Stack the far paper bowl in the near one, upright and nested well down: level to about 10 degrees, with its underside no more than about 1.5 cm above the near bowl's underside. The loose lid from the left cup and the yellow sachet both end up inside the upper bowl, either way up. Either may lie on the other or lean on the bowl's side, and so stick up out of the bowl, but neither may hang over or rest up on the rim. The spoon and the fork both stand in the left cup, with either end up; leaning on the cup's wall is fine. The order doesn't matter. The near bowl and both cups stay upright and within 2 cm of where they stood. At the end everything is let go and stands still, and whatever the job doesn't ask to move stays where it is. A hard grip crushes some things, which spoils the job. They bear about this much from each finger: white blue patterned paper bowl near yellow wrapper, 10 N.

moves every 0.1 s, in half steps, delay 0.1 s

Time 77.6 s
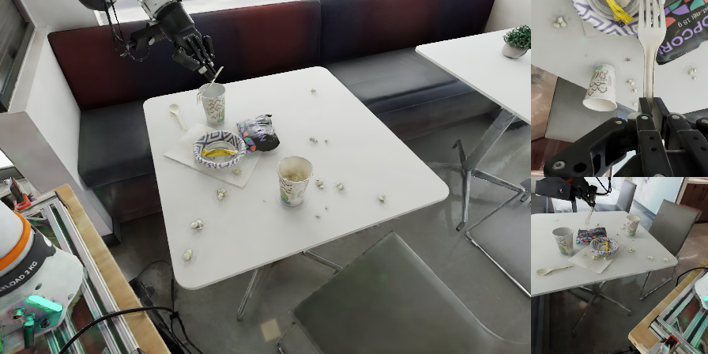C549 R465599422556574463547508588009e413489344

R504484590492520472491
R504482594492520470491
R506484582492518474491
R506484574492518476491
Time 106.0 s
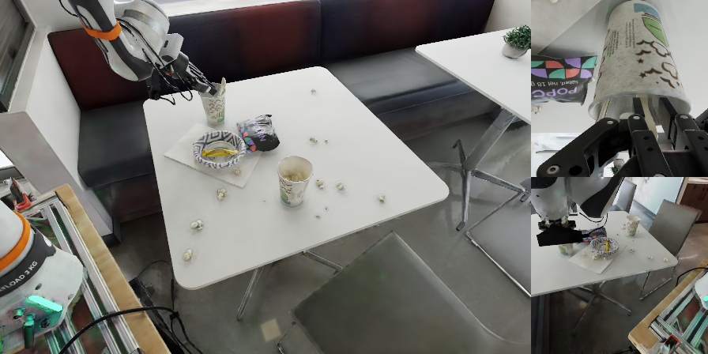C549 R457630457563574524465500593021e419500356

R460392472
R454368462
R456352458
R458342454498496496500
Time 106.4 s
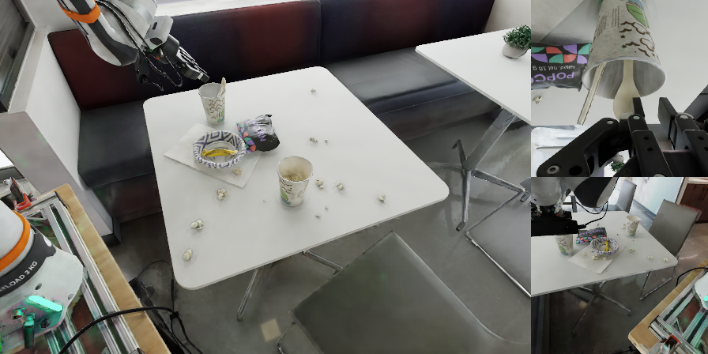C549 R451617458562574525465498594021e414494351

R466340452498496496500
R472344452498496496500
R484388456496496494500
R494434460496496494500
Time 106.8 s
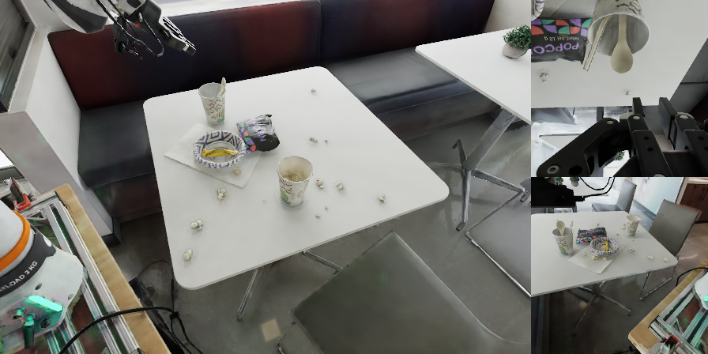C549 R446595456562574526464498593021e407485340

R500476466496498496500
R502500472
R502504478
R502500482
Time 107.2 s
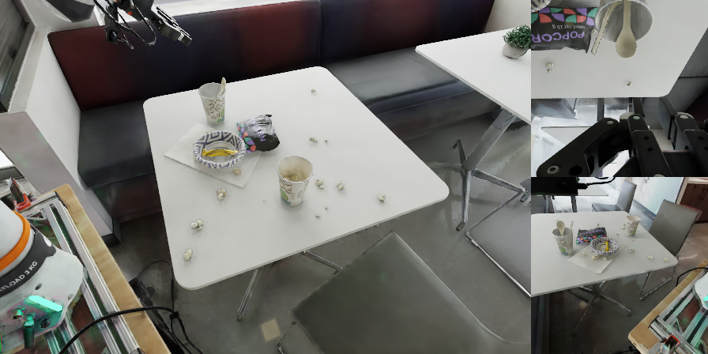C549 R445590453563573525464499593021e403482335

R502496486
R500492490
R500490494
R498492496
